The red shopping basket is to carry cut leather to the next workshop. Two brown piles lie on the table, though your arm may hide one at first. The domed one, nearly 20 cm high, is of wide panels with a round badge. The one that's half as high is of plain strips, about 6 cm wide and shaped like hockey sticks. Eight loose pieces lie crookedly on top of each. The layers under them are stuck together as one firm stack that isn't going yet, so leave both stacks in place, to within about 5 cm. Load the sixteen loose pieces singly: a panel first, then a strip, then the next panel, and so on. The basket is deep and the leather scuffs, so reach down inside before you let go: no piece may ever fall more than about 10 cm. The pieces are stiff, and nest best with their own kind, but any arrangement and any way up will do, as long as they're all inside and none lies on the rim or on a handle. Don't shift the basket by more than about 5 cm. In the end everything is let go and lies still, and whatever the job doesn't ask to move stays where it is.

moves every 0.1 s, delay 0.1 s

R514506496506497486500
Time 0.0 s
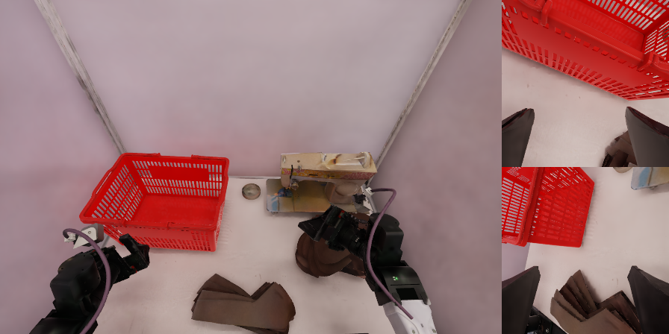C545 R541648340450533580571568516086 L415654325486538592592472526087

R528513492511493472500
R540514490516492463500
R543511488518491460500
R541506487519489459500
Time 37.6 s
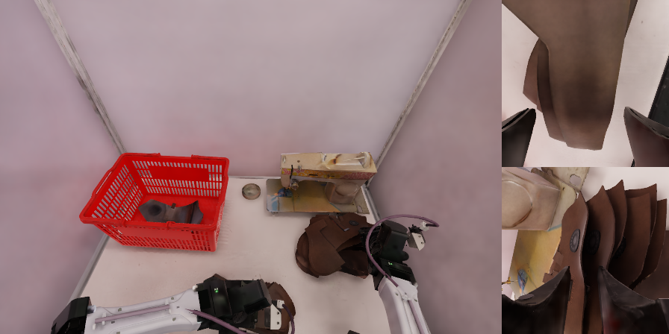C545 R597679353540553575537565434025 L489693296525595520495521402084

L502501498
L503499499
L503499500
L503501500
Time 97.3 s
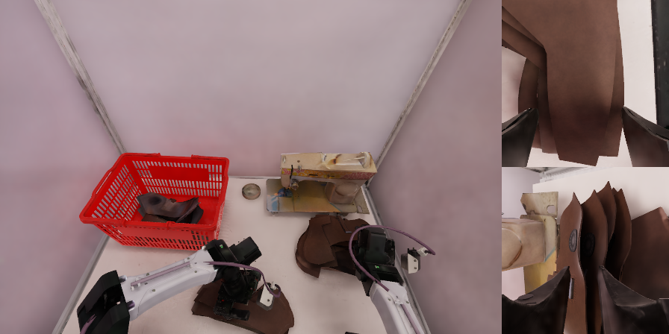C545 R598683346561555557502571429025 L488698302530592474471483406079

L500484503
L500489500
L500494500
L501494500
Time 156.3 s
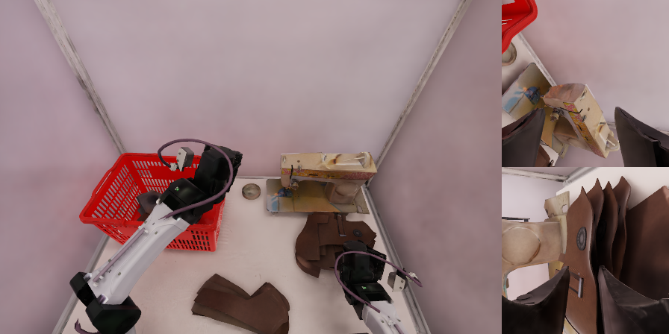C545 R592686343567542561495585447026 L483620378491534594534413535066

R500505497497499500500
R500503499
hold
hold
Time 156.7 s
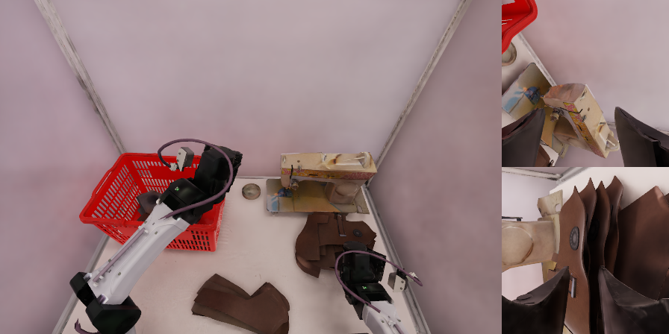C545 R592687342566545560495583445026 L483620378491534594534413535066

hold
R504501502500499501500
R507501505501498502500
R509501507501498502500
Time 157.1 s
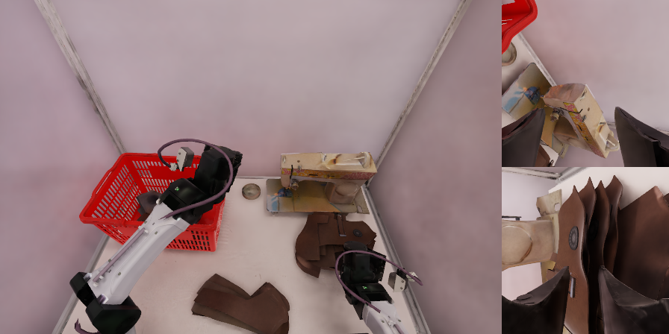C545 R593688342566546560494582443026 L483620378491534594534413535066

R506500510502497502500
R501500509502496501500
R499499508502497501500
R499499508503498500500
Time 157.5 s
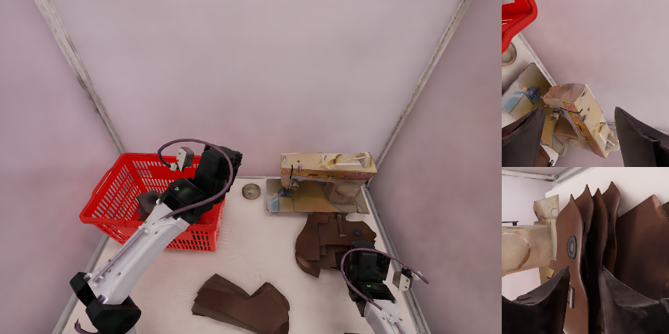C545 R595688343564547560494582443026 L483620378491534594534413535066

R502500509
R505501511
R507502512
R508502513
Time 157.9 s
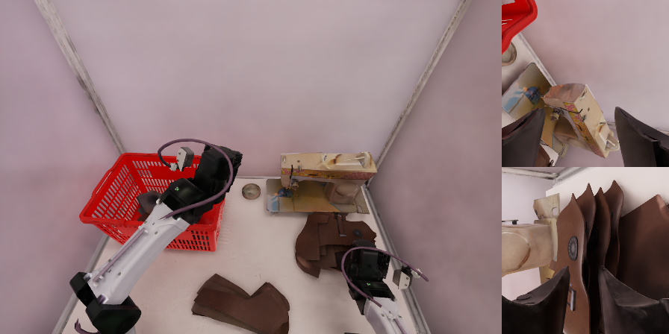C545 R596689344564547561494582443026 L483620378491534594534413535066

R507501514503499500500
R506500514503498500500
R505498514504498500500
R503496511504499500500
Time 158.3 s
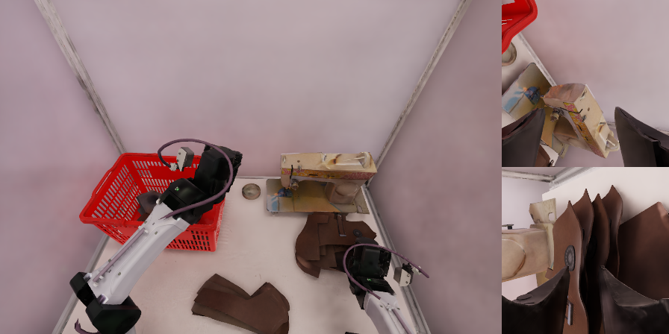C545 R599691347564549560493581441026 L483620378491534594534413535066

R501494509505499500500
R500493507504499500493
R500493507504499500493
R501494506504500500495
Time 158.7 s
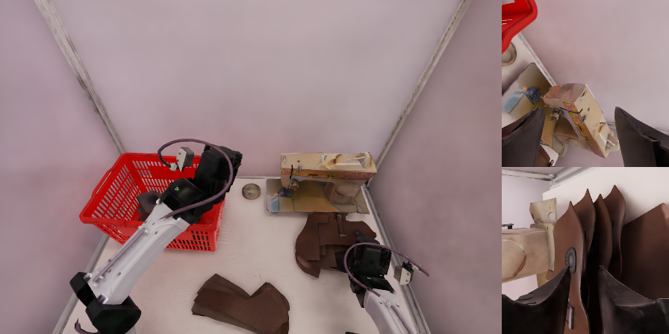C545 R599691348563548561494581442020 L483620378491534594534413535066

R501494506504500499500
R501494505503500499500
R500496503
R500498502501500500480
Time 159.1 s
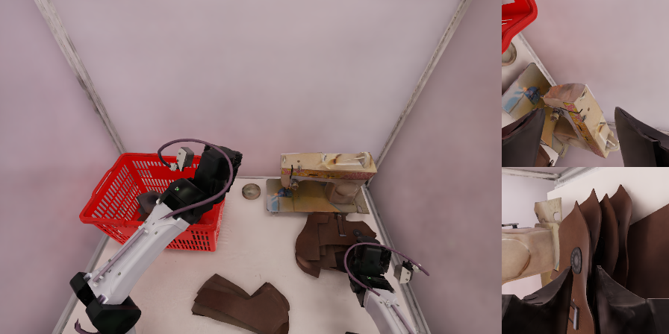C545 R599690349563547562494583444020 L483620378491534594534413535066

R500499501501500500480
R500500500500500500488
hold
hold
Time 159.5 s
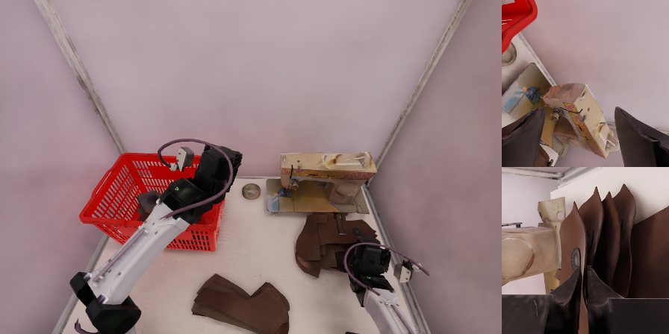C545 R599690349563546563494583445002 L483620378491534594534413535066

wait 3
R499495497
R497489495
R496483494
R495479492
R496485494
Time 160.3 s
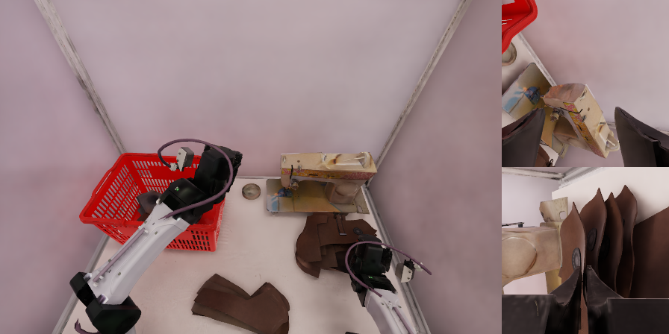C545 R599686349563546563494583445002 L483620378491534594534413535066

R497493495
R499499495
R500500496
R500498498
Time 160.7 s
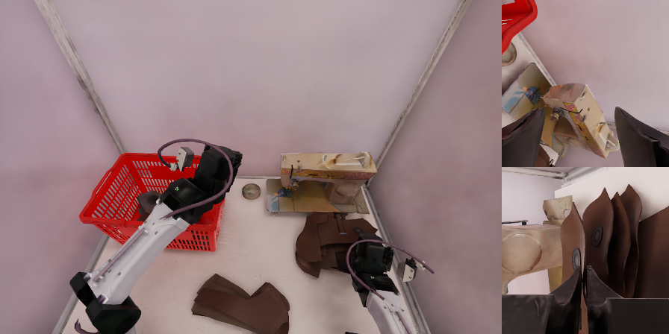C545 R598685348563547563495583444002 L483620378491534594534413535066

R500496499
R500495500
R500496501
R500497501
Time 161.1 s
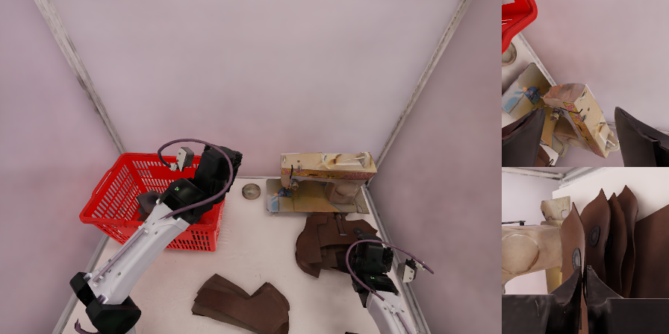C545 R598684347563547562495582443002 L483620378491534594534413535066

hold
hold
hold
hold
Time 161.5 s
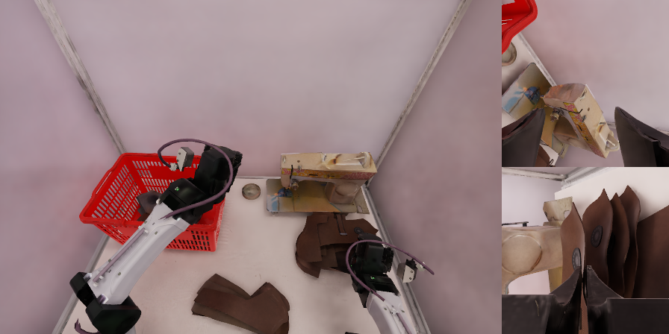C545 R598684347563546562494583444002 L483620378491534594534413535066

hold
R488492502497497506499 L503497491501500502500
R477485503494494512499 L507494482502500503500
R455470510493488520499 L516490468504501504500
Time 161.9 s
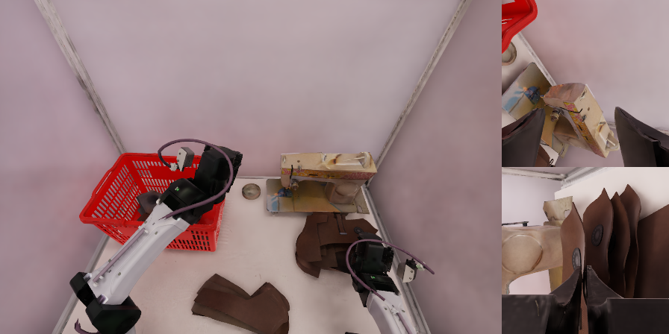C545 R597680348562548563493583444002 L484620376492534594535413535066

R438467515490482525499 L520485458506502505500
R421477515485477530499 L521483452507502506500
R413487513481474533499 L520482451508502506500
R409502507477474534499 L519483454508501506474
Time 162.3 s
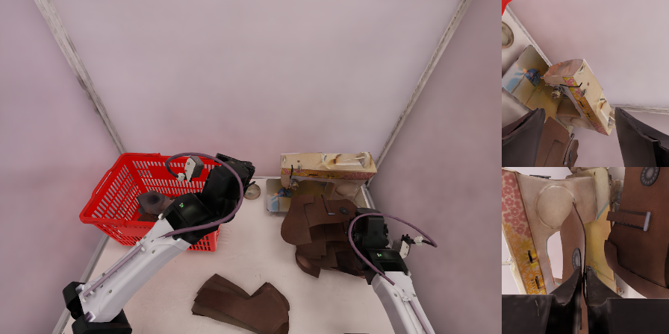C545 R581663356542557571486581443002 L493617363497530595539413529066

R408509503475473534499 L519486457508501506474
R408514502474474535499 L518488460508501506481
R409514502473474535499 L518491461507501506500
R411509507475474537499 L517491464507501505500
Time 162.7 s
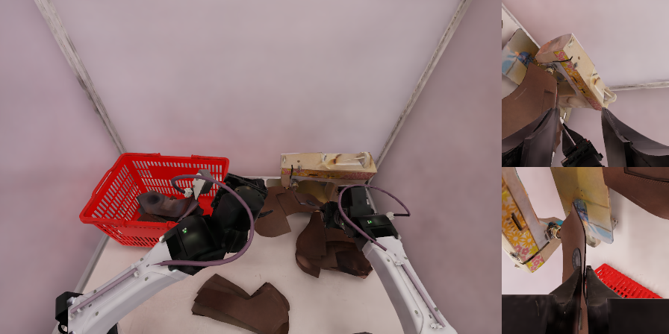C545 R556660363505575565481565426002 L501613347503524597544413520040

R412504511476474538499 L517490466507502505500
R420493516480474539499 L516492473507502504500
R426483519483474541499 L515493479506502504500
R439473518488474540499 L512496494505501503500
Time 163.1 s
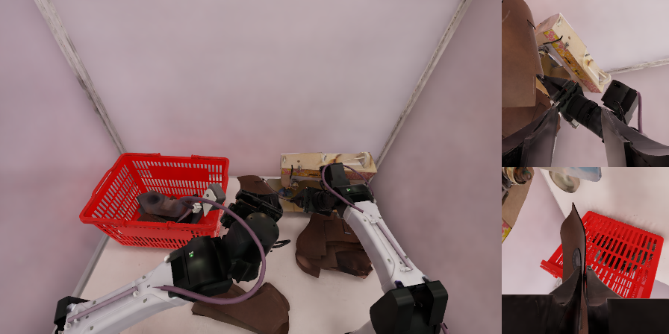C545 R531659374463580547482543412002 L509610334509517598548413511040

R450467515491475539499 L511499506503501503500
R466471508493480532499 L505504518502499503500
R479477504495484525498 L503509524501498504500
R489487496495489517498 L503511522500498504500
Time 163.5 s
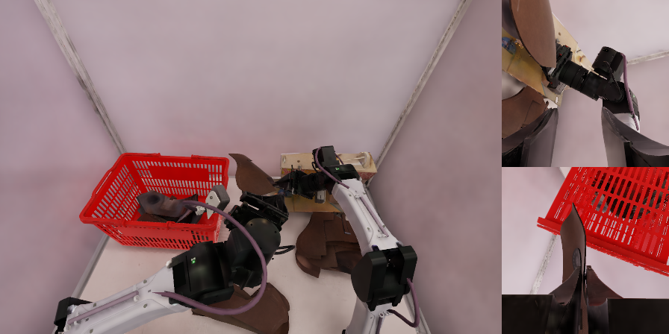C545 R519652381437568537486537408002 L510608334510514598547412508040

R493493492495491512498 L506513515499499505500
R495498490495493508498 L510515508499501505500
R497500491496494507498 L511515507499501505500
R498501493496495506498 L510515507499501505500
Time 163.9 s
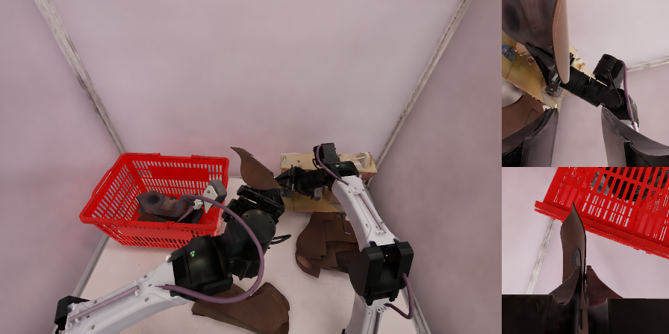C545 R517649382431564534487535407002 L509607338508513599547412508040

R498502493496495506498 L509514507499500505500
R498503494496496505498 L508513506499500504500
R498504495497496504498 L506511505499500503500
R498503495498497503498 L502505502
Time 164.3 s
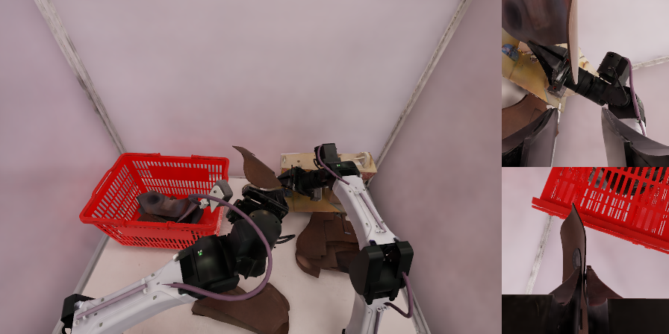C545 R517648381428562531488533406002 L511611339508514599550414508040

R498503496
R499503498 L498497500
R500502499 L498497499
L498497499
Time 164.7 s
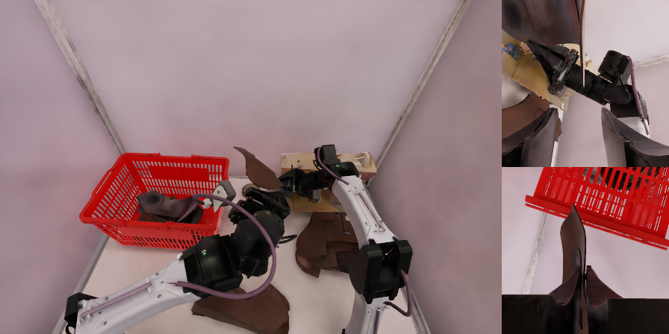C545 R517649380425560528489531406002 L512612339508515599551414509040

L498497499
L498497499
L498497499
L498497499
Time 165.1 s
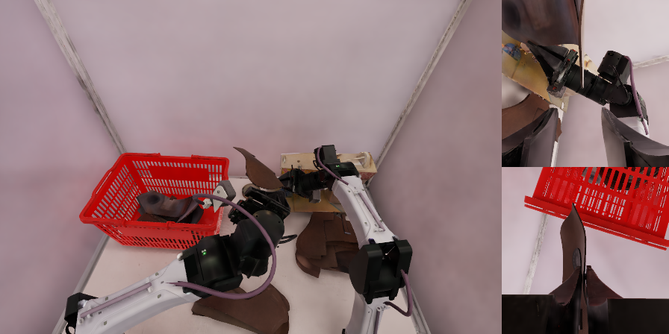C545 R517649380425560528489530405002 L512612339508515599551414509040

L498497499
L498497499
L498498499
L498498499
L498498499
L498498500
L498498500
L499498499
L499500513499499500500
L500502527498499500500
L501502536497498501500
L507508538497499502500
L515517528496502504500
L516522520495503505500
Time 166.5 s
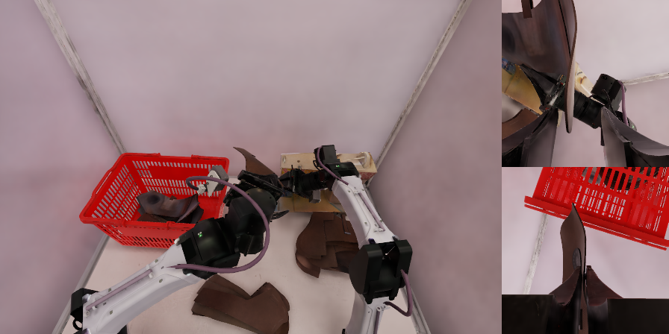C545 R517649380425560528489531405002 L509609350504515599547413511040

L514517512496503505500
L511510507498502503500
L509509504498502502500
L509510504498502503500
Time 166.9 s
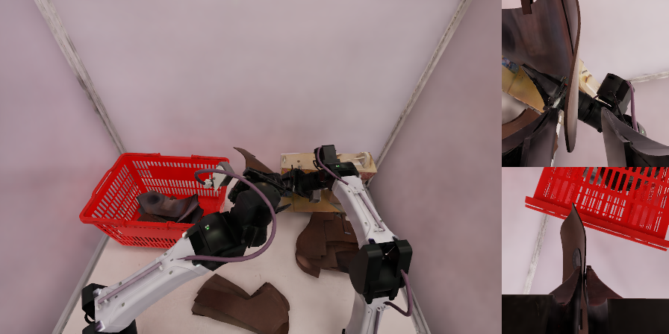C545 R517650380426561528489531405002 L511611352505517598549414512040

L508510504498502503500
L508510504498501503490
L507509504499501502490
L505508503499501502492
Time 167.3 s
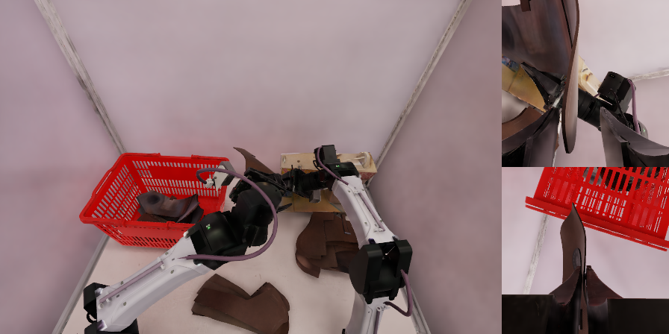C545 R517650380426561528489531406002 L512612353506518598550414512031

L502504501
hold
hold
L500501500500500501470
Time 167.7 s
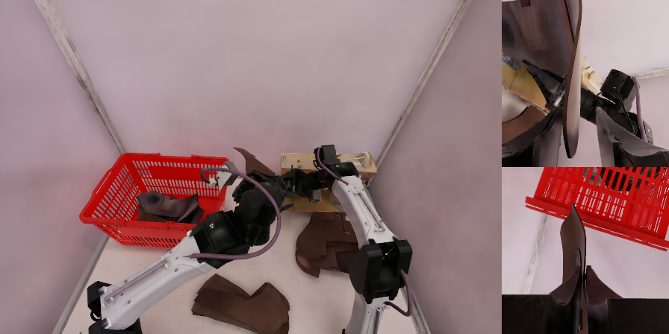C545 R517650380426561528489531406002 L513613353507518598551415512030

L500501500500499501470
L500501500500499500481
hold
hold
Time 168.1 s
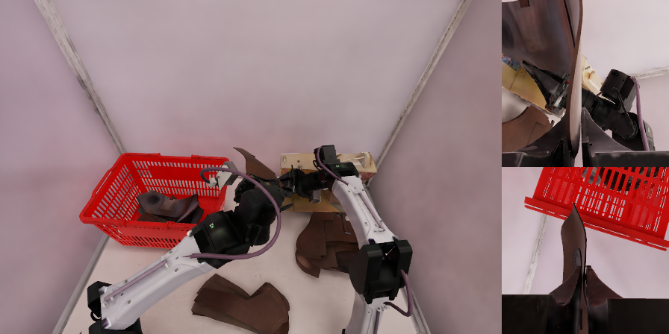C545 R517650380426561528489531405002 L513613353507518598551415512003

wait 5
R500499501500500499519
R500499501500500500518
R500499501500500500516
L500497499
L499493499
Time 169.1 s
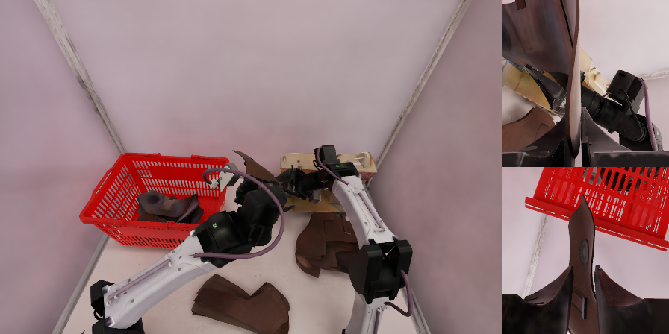C545 R517650380426561528489531405019 L513615354505519598553416514002

L499493499
L499493499
R508492494 L500493498
R517486488498498500500 L500494498
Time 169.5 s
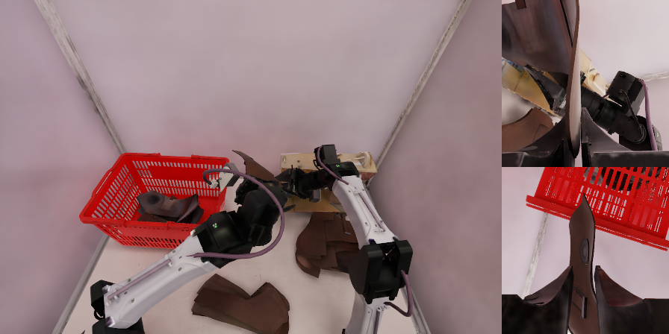C545 R517649380426561529489532406019 L513615354504519598552416514002

R530486484498500497500 L499494498501504505498
R539488481499500495500 L497493498501506512498
R552498477502505489500 L485484501503509524498
R562505472504510483500 L473471504505512532498
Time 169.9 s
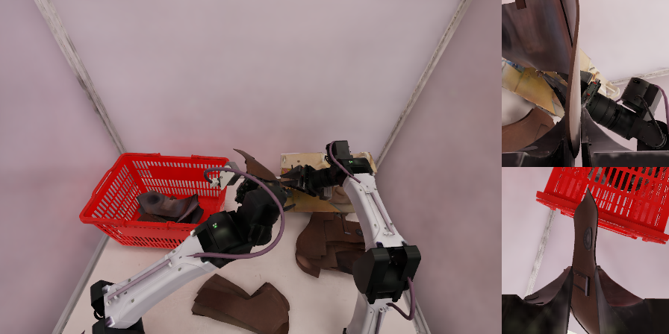C545 R526644379429562532487533407019 L513614354506518598556418512002

R566517469505514478500 L458472509504512538498
R566529468504516475500 L446478511502512541498
R563542472503517473500 L438496510497511543498
R563550477504517472500 L436510508492511544498
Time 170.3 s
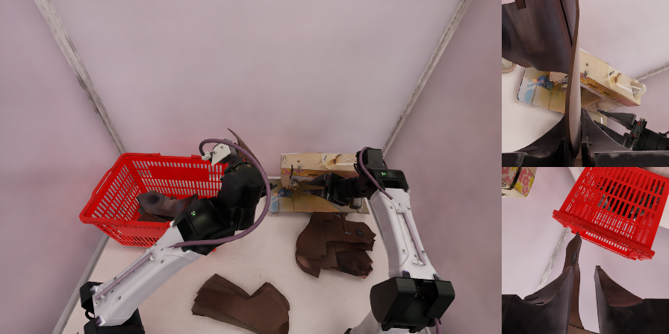C545 R547644366449572548479544412019 L500608359508518598582443504002

R564554481505518471506 L435526507487511543498
R565551482506519471506 L435537507483511541498
R564548483507519470505 L437550507479510539498
R563546483508519470500 L438560507476510538498
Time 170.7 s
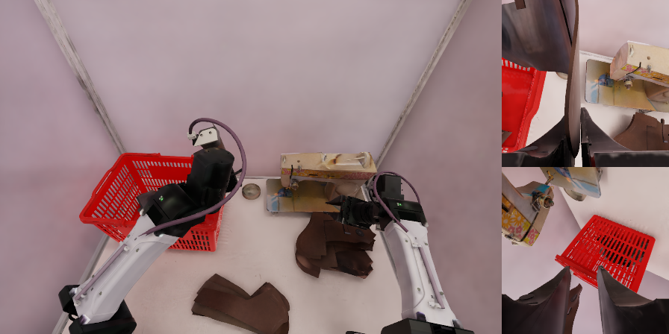C545 R564657357478578558475553419024 L479615364504533594597478504002

R563547484507519470500 L440569508474510537498
R563546484507519471500 L442573509472510536498
R562544486506519472500 L443574511472510534498
R561543487506519472500 L445571514473509532498
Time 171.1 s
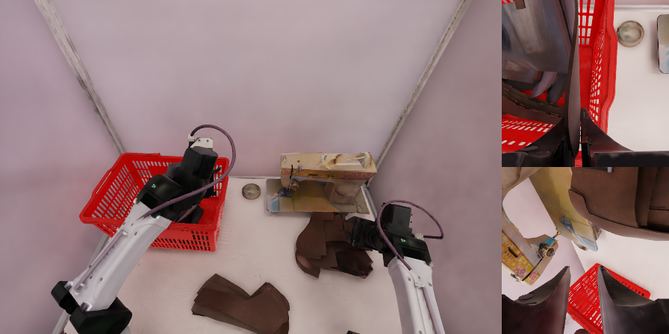C545 R580670349508576565475565428025 L460635368492556583599513501002

R557541490505517474500 L449578520473509531498
R553539492504516477500 L452585524472509531498
R545535498502513481500 L460586525473509528498
R538533502501510485500 L466579525477509525498
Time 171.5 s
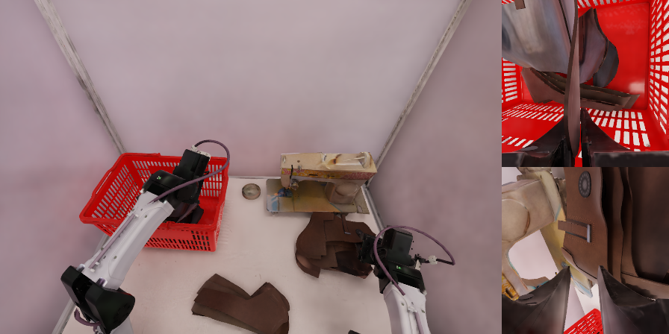C545 R593681344532569565477572435025 L444658373477571566591540489002

R529526508500506489500 L476565523483509519498
R524524510499504492500 L481554521487508516498
R517523510497502495500 L485541517491505512498
R513525507495501497500 L487533514494503510498
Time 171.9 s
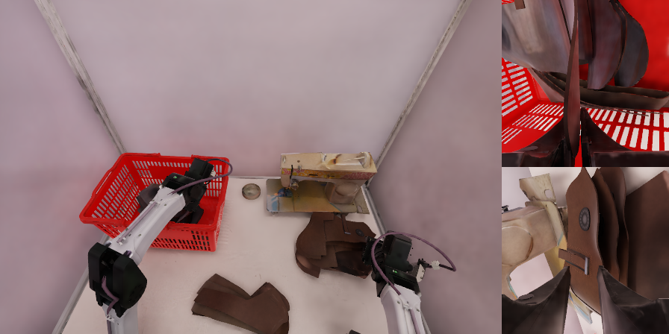C545 R599685347539565565479575438025 L439675378471578556582550474002

R509523502495501497500 L489522509496501507498
R507521499495501498500 L490514505498500506498
R505518497496501498500 L491509504499499504498
R505518497495501498500 L491508503499499504498
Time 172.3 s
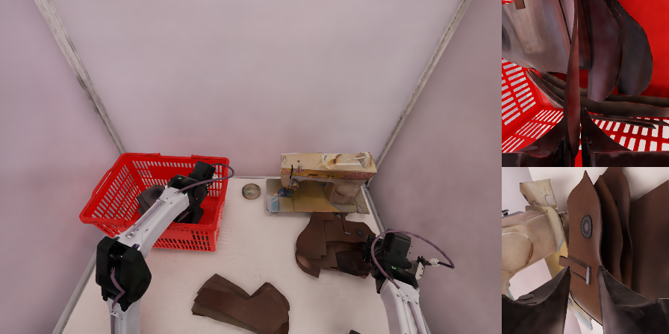C545 R600686348540565565479575438025 L438679380469578554580552470002

R505518496495501498500 L491508502499498504498
R505519496495501498500 L491508502499498504498
R504517496495501498500 L492508502499498503498
R504511497497501498500 L495507501
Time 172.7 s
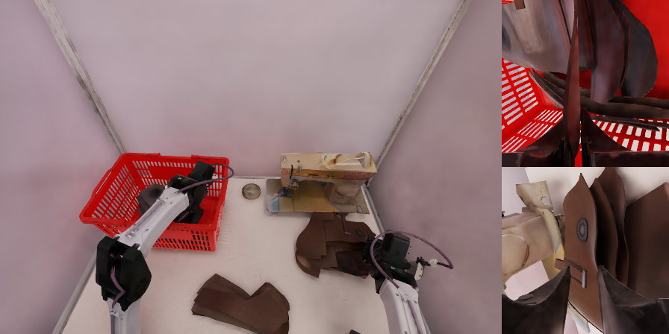C545 R601690347540567563479573435025 L436680380467577554579554471002

R503503499 L498504501
hold
hold
hold
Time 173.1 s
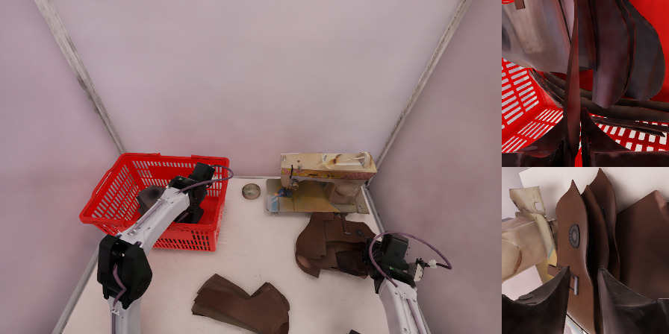C545 R601691347542566562480573435025 L435681381466578553579555471002

hold
hold
L501499500500500500518
L501499500500500500518
L501499500500501500516
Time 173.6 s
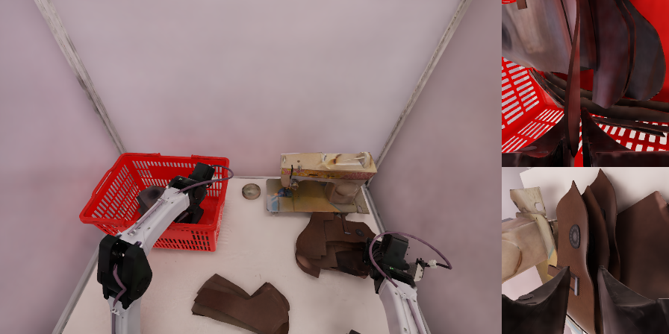C545 R601691347542566562480573435025 L435681381465577553579555471018

hold
hold
hold
hold
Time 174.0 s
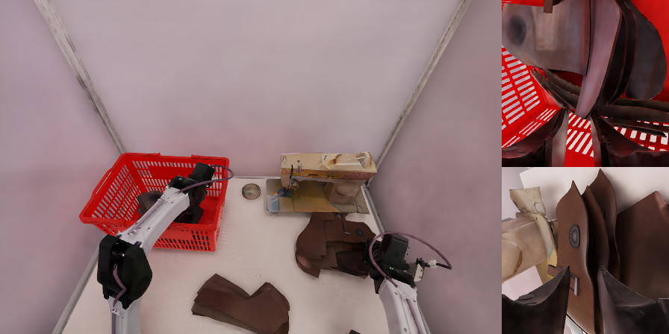C545 R601691347542566562480573435025 L435681381465577553578555471019

L507485484497501500500
L512471468494502501500
L520446461494509499500
L527424459497515497500
L530413450498523494500
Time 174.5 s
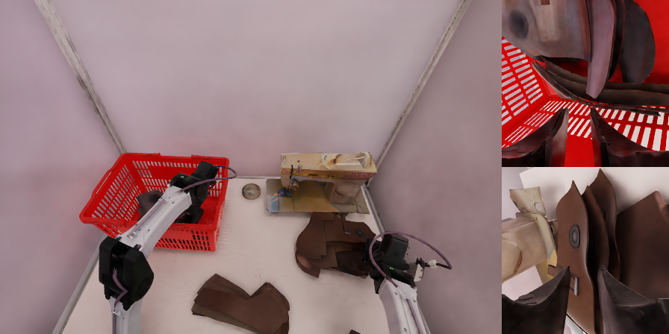C545 R601691347542566562480573435025 L439675377467579552576555465019

L531411440497530493500
L534429425492536494500
L537447417489540495500
L540478412483541498540
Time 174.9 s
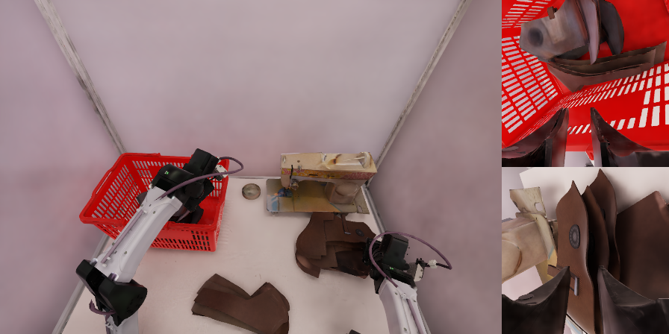C545 R601691347542566562480573435025 L452647361490579560565551444019

L540498412480541499540
L541519415477540501540
L540533419475539502521
L541545426474539503517
